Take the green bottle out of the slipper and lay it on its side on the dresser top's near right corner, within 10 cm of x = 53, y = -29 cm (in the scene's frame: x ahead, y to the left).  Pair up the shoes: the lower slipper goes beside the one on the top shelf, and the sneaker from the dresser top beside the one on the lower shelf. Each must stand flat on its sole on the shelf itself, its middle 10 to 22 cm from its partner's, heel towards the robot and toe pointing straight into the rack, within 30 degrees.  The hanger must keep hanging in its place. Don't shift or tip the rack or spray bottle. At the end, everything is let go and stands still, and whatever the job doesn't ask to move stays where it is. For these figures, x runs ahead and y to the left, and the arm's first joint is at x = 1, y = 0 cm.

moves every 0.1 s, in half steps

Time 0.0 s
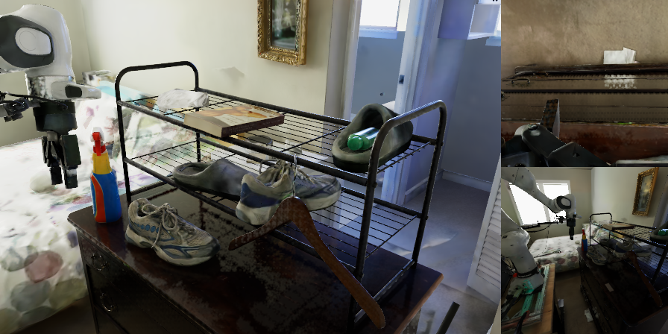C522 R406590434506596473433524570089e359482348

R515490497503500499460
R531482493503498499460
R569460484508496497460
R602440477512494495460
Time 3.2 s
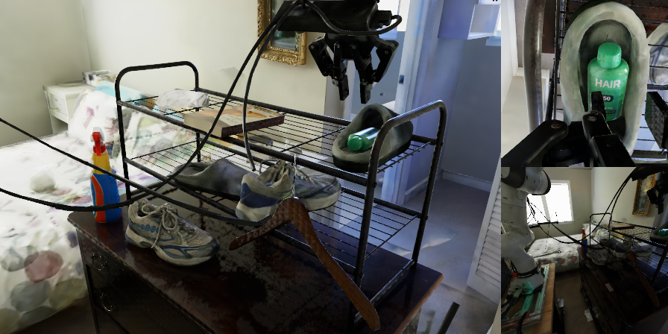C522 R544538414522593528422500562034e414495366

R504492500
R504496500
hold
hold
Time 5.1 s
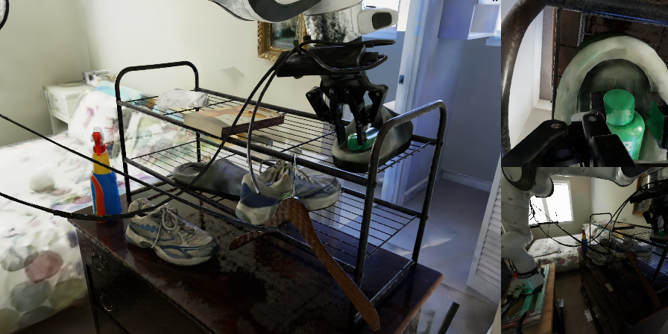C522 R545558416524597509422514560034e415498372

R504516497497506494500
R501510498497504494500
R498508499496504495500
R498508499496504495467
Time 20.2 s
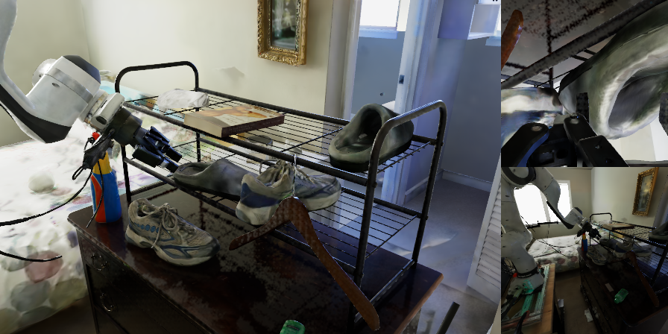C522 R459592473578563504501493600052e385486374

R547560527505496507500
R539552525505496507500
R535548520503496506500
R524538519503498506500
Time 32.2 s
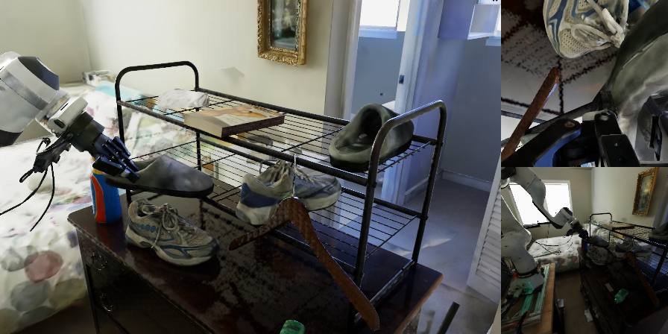C522 R433593460568573506497494600022e364482359

R401454374505494498490
R415444379505492498490
R437420395506492501490
R456404407505490503490
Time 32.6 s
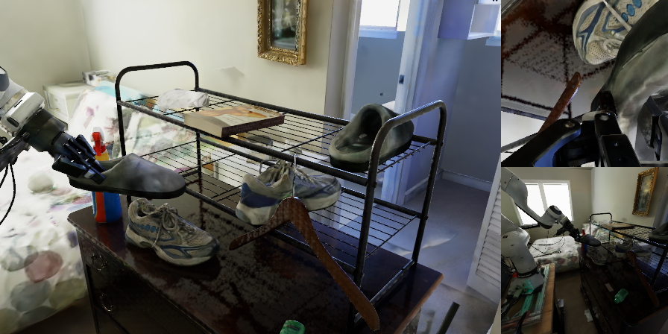C522 R420586448567573510494492599022e349486339

R481374420503492504490
R498354431502490505490
R511334440501490507490
R516320448499488511490
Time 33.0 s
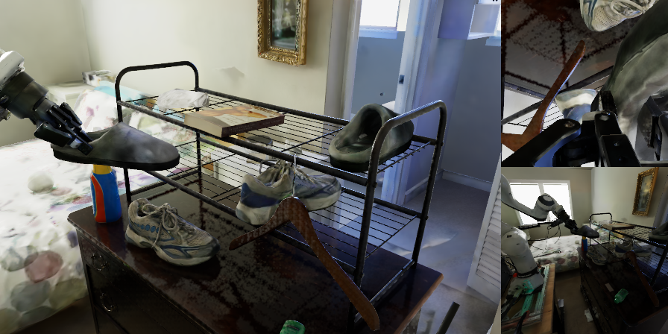C522 R421565440567573514490490599022e344493319

R525326457499488511490
R529336466498488512490
R547370475496486512490
R560398484496482512490
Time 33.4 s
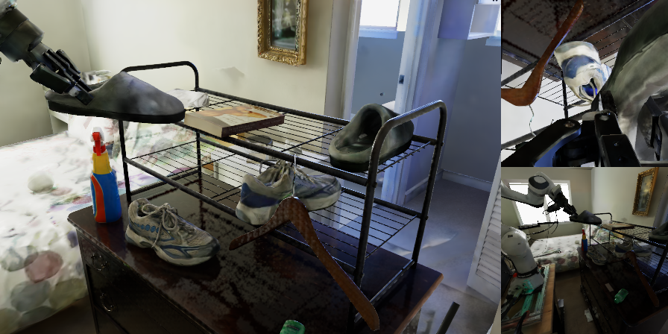C522 R427540436565574518486489598022e344497311

R584434494495474509490
R604458500497468505490
R636482512499462502490
R663500520500458496490
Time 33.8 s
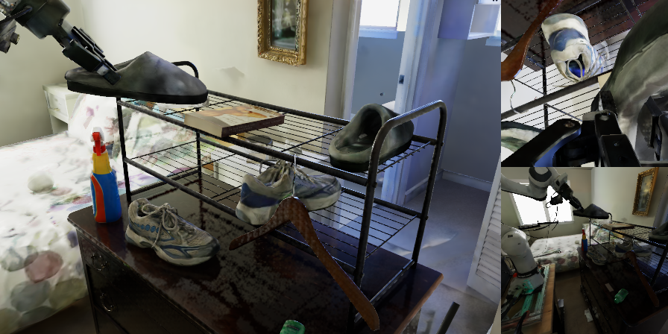C522 R443532435561575526472489595022e349495311

R683512526501456494490
R693518529502454492490
R692518530500456491490
R688514533500456491490
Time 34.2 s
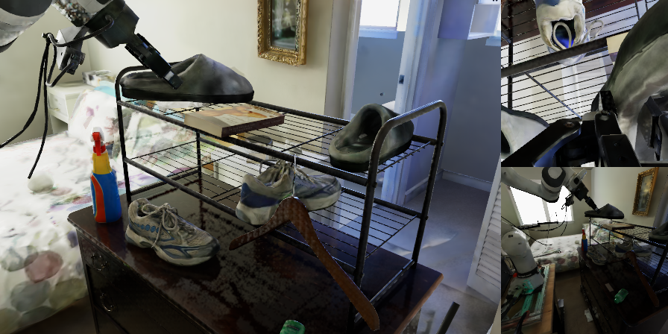C522 R470535436557572540453489587022e361490317

R672510538500458491490
R661508541502460492490
R646504540504464493490
R636502537504468493490
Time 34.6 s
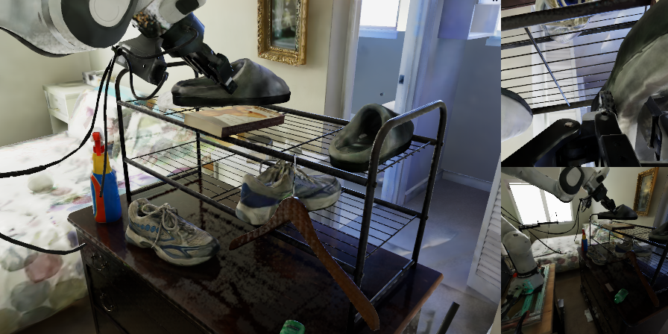C522 R493538438550571550437490577022e379487324

R626500532504472493490
R618498530504474493490
R612500527504474493490
R606506526504474493490
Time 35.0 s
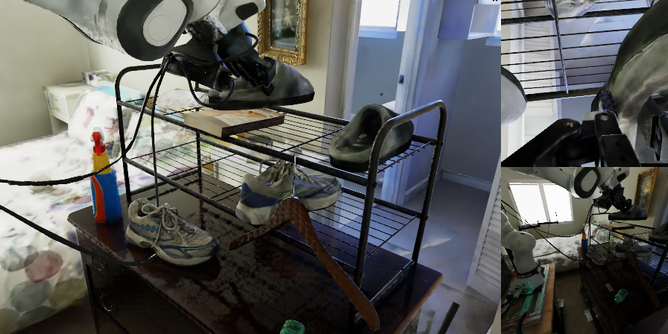C522 R510539441545569556428491569022e392487330

R604520525504480493490
R600536525504486497490
R594556527503490499490
R591568529
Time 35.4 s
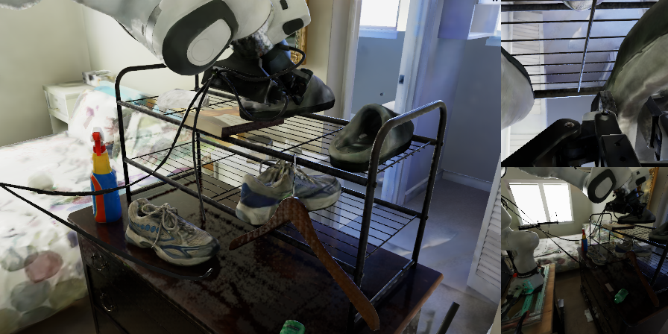C522 R524546443542569559423492564022e404491335

R572568526
R553566523
R533558519
R520554513
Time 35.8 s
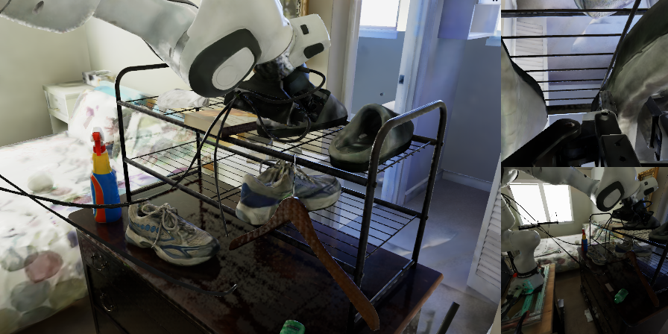C522 R531554445542569559423492564022e412494339

R512538511
R509526509
R506518510
R504516509
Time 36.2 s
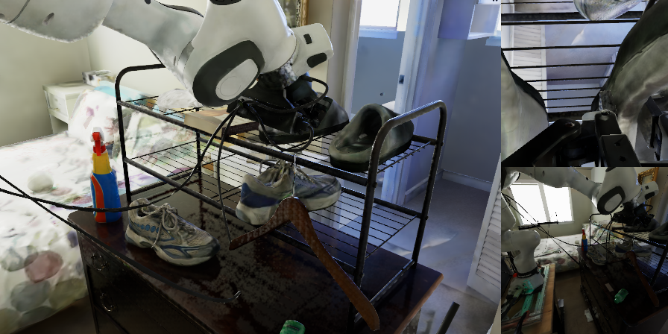C522 R532557445542568560423492563022e414495339

R504514509
R503510506
R501506503
R500504500
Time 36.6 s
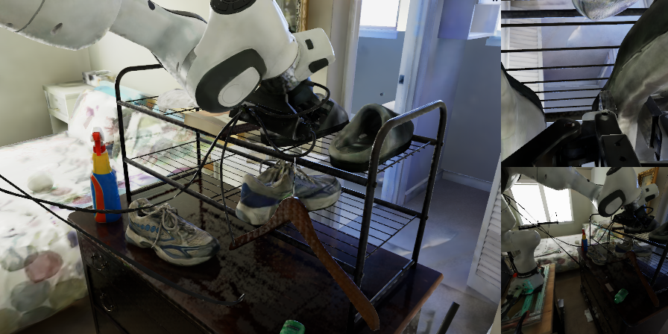C522 R533558447542567561422491562022e416496338

R498504499
R498502499
R496502498
R496502498
R496502498
R496502498
R496502498
R497502496
R496502498
R497502496497500501521
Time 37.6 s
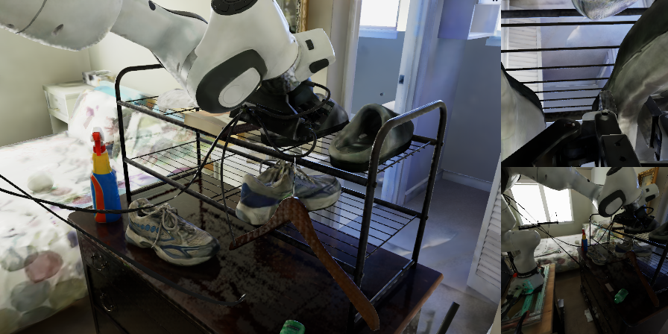C522 R533558447541567562422491562021e416496338

R497502496497500501521
R497502496497500501521
R499500497497502501513
R495480488495504502500
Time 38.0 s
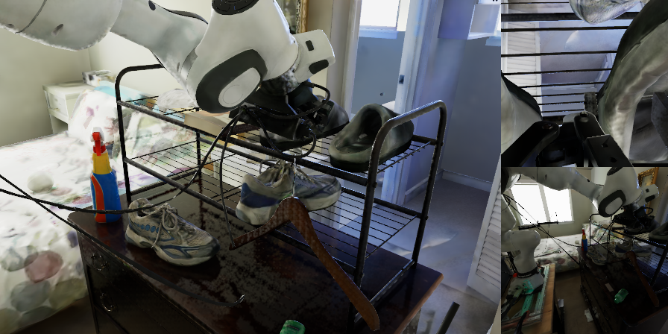C522 R532559447541568561422491562043e415496338

R490464481494508503500
R479432467490514506500
R470410455490520511500
R457412453489522512500
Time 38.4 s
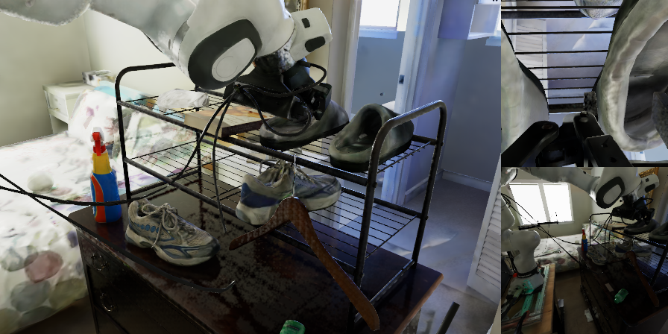C522 R530550443541571557424493564043e409492339

R450428458489522512500
R442456469489522512500
R437478478489522512500
R424498485491522513500
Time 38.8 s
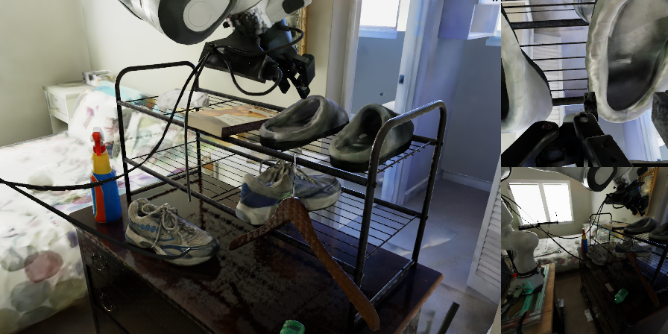C522 R521540439542576549429494570043e397487340

R416506488490520511500
R396508491490522511500
R380504492492522511500
R350498494491526513500
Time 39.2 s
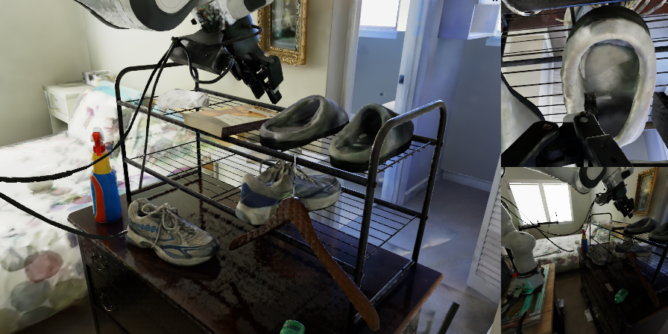C522 R507543439542583537437497577043e389484339

R327492493490526515500
R310496496490528515500
R304504499488530514500
R309528506492536516500
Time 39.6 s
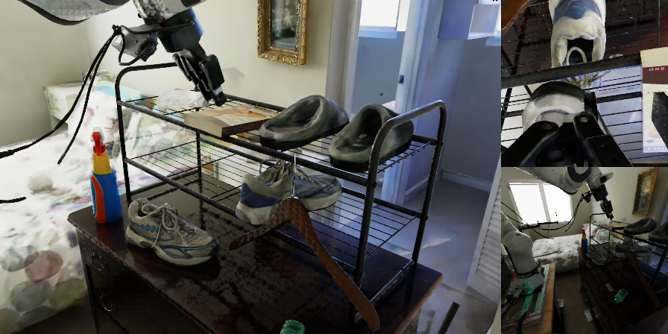C522 R481545441538590524447500585043e380484333

R316548515494542515500
R331572525498548512500
R344590531499552511500
R360606540501554512500
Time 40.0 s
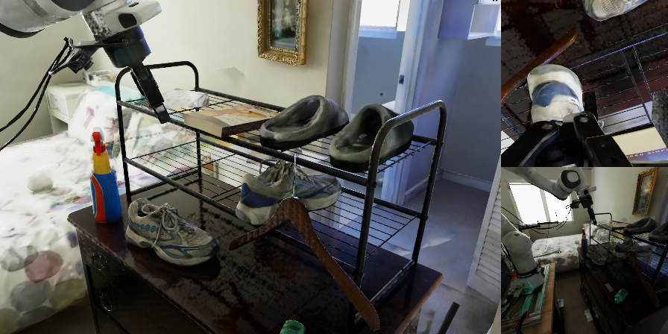C522 R455556446534593513467499594043e375484333

R371616548501554512500
R389628557501556512500
R399638567502556514500
R419648577503556515500
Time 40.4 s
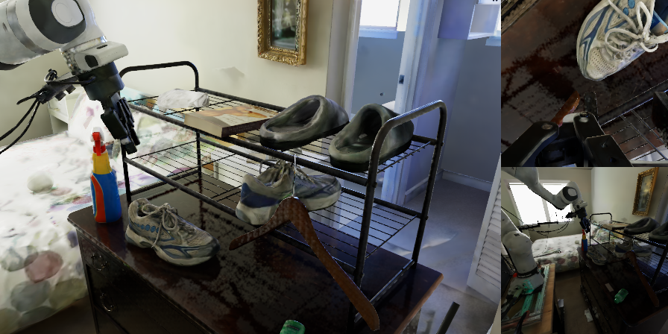C522 R437575453530595501492501600043e375482344

R435656586505556516500
R457646582505550516500
R474630579506544514500
R489594569508536511500
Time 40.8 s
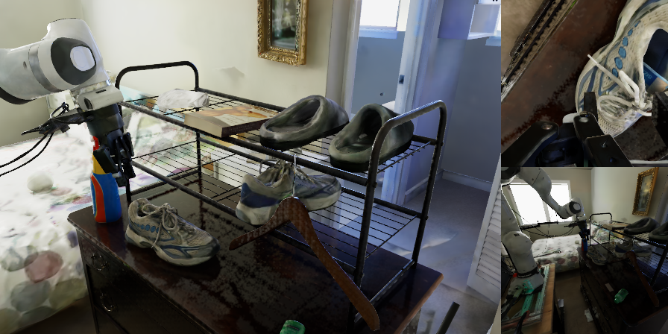C522 R430598461524597494513503599043e378482362

R494564560507528508500
R496530546508520506500
R495508536509514505500
R494494529510510503500
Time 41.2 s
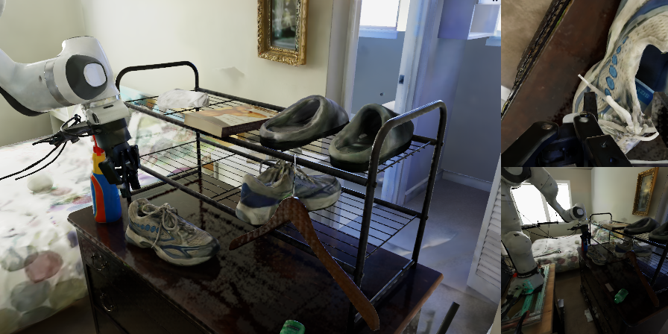C522 R430605464522597491520504598043e381484371

R492490523510508503500
R491490522510506503500
R490490519510506503500
R492492516508504502500
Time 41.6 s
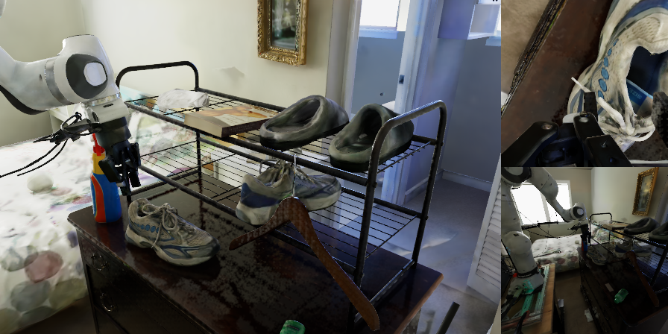C522 R430604466521598494522502597043e381484371

R495494509506504501500
R498496504
hold
hold
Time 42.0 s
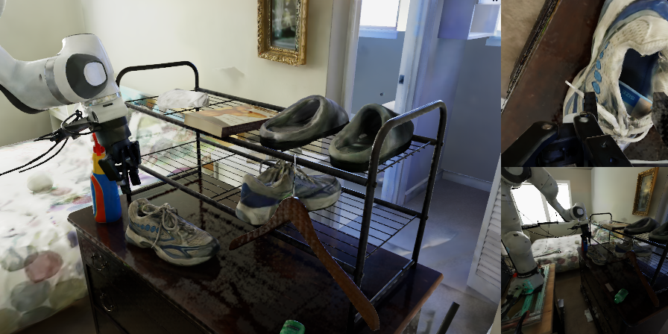C522 R429604468520598495524500597043e381484371

R497498496
R497498496
R497498496
R498500495
R498500495
R498502495
R498502495
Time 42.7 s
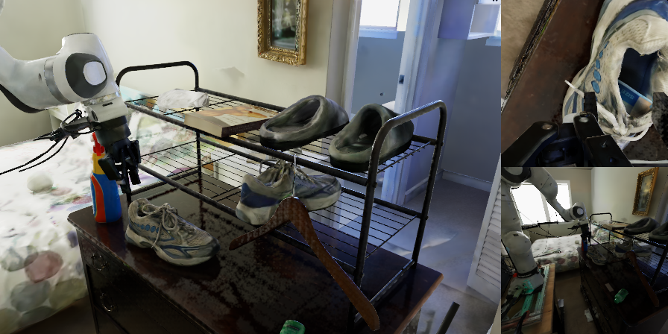C522 R429604468520598496524499597043e380484370

R497502496
hold
hold
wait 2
R504518502499506502500
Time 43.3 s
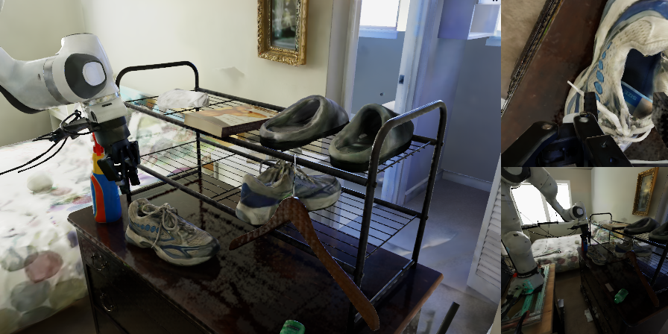C522 R429604467520598495524500597043e380484370

R505536503501512503500
R511566506502520505500
R515594510501528507500
R519600510499522506500
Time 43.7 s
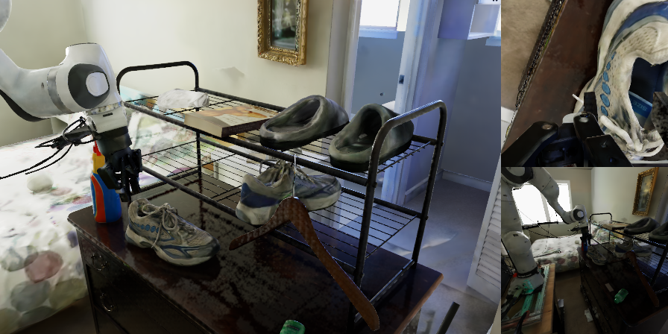C522 R429611466517598495533499595043e382485373

R521598511498516504500
R521588511499508502500
R521578511
R522568509
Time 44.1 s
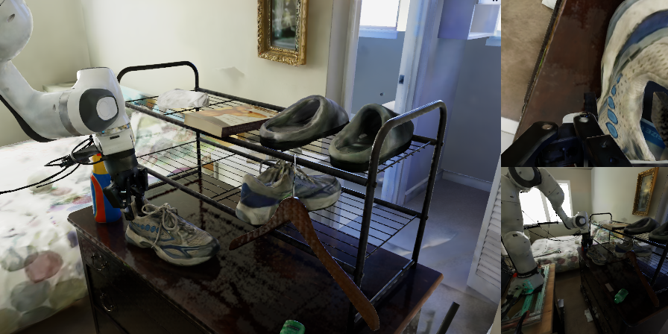C522 R430623467516599494537500593043e385488381

R521562507
R520544506
R517528507
R514516507499502497460
